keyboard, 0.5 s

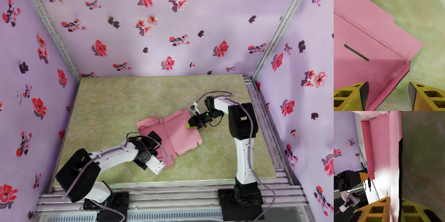R 120 933 510, -85 43 -30, 41 90 15, 2. L -83 948 327, 13 98 12, -62 18 -77, 45. Camera 986, 1 84 55, 100 -1 0

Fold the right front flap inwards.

R> x2 L> d1 w1
